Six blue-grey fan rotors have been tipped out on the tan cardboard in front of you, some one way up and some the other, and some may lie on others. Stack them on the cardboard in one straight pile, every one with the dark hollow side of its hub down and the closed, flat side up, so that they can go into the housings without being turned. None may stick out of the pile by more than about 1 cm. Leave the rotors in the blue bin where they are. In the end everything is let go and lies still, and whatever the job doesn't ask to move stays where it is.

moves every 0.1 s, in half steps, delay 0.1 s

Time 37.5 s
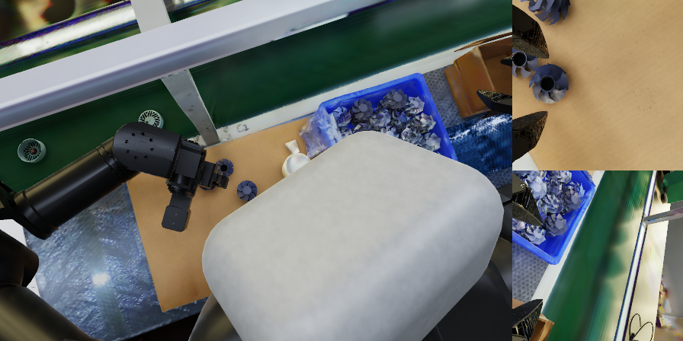C581 R623667329438559552565502576092e615647228 L464714275499600501404499526069e405617233

L503514497
L503506499
hold
hold
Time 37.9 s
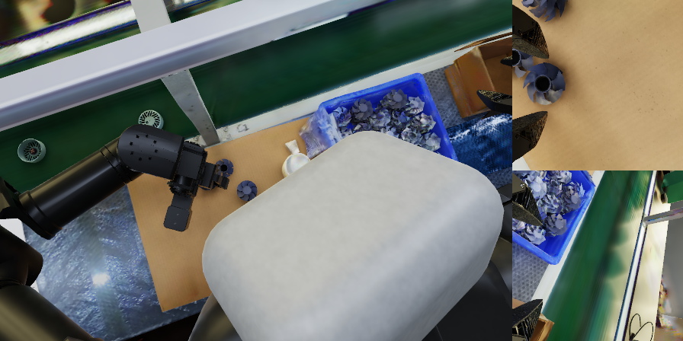C581 R623667329438559552565502576092e615647228 L464717274499600500404499526069e405618233

hold
R490500497499498502477 L503500499498500499478
R483498494499494502477 L500498500498500499478
R443494480501484509481e513486473 L500498500500500500482
R412492467502474513491e512484462 L499496502500500500492
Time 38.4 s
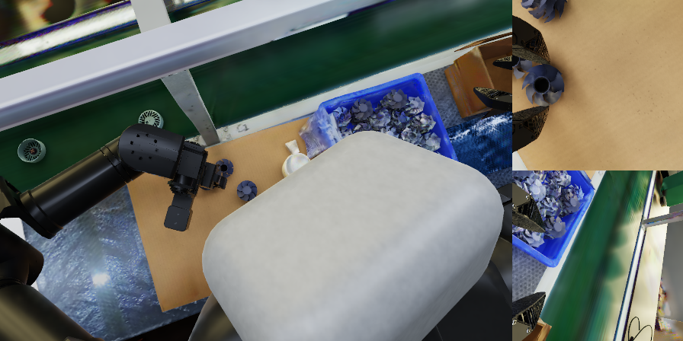C581 R620667328435557550563503578074e615647227 L464717274500600499404500526053e406618233

R391496452500466515500 L497492501
R377492450501462517500 L498488499
R369492449502462520500e499494477 L502446494
R369490451502462520500e508488475 L505406485501500498507
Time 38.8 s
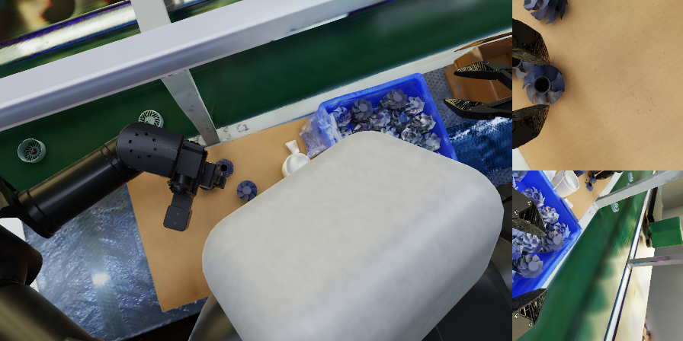C581 R597664320419548534542508590069e614646222 L465714273499600499404500526050e404616232

R374494447500462519500 L513388494511494487500
R372490448503462522500 L518388495516488476500
R369488449505464525500e497500497 L528406498522480452500e448470380
R368486453505464525500e506496502 L535422509529472436500e452470348
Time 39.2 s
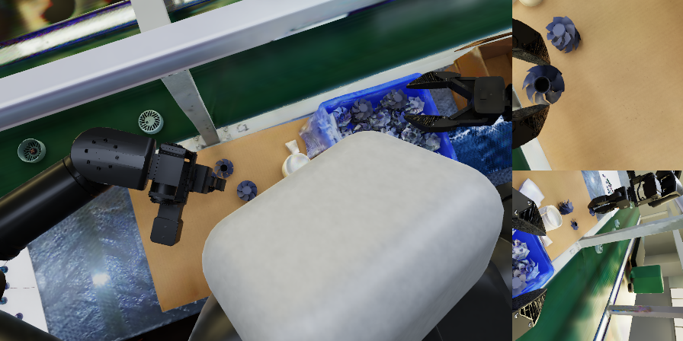C581 R571662310407534512516510598069e613646219 L469694271514599506403513521050e397608222

R372492446503464524500 L528434505525468430500
R370490448504466527500 L531434502521470427500
R369484449506466527500e490512526 L527438500518472424500
R369482451506466527500e497510537 L528440497514476423500
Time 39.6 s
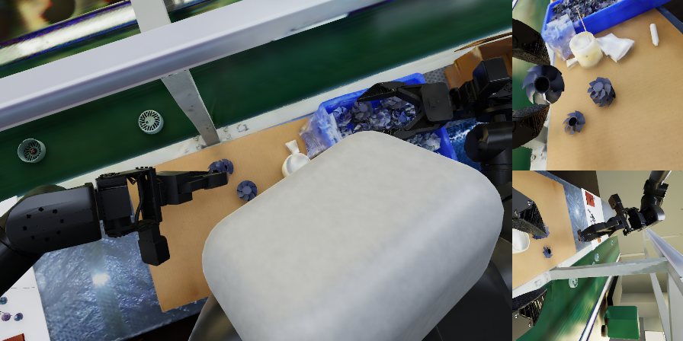C581 R546659300402516489490506599069e611648222 L478678274559575530420559509050e391601195

R374488449504466527500 L529444495508480423500
R371486450503466530500 L530448497507484420500
R369484451505468531500e455530555 L528448505505488420500
R369484451505470531500e451526560 L529450509504492417500
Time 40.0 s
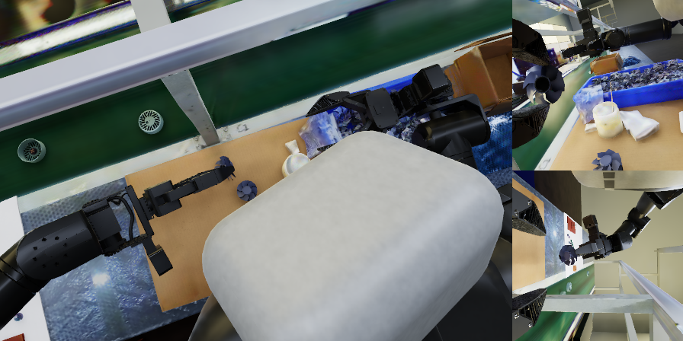C581 R520656290406498467467498595069e605653229 L485662275586527544466594509050e392599186

R385490452503470528500 L528452517504498423500
R393488459502474526500 L526460517503502432500e528598538
R428490475501484517500e465510543 L517472514504502455500e524572523
R462492488501492509500e500498538 L506486513502500475500
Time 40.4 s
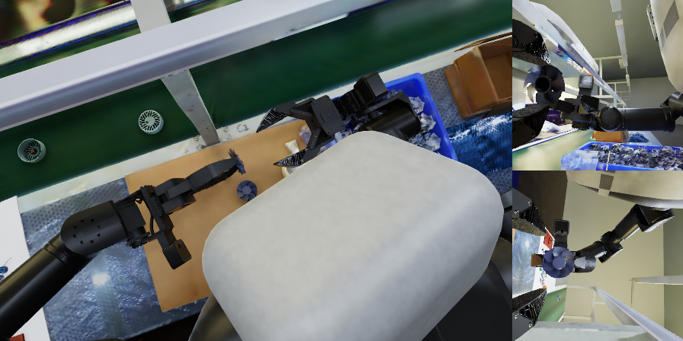C581 R498654282415481451452488587069e594658238 L490651278587480545517598512050e394613193

R489504494 L502494507501500492500
R495500496 L501498504
hold
hold
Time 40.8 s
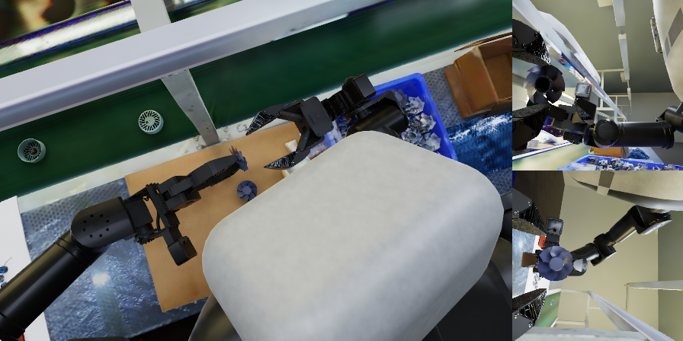C581 R495653280417480449450487586069e594657242 L491650279585473545523596513050e396617194

hold
R494498498
R490496497499500502500
R478492491499502504500
R469488486498504506500e511496510
R470488482e518494514
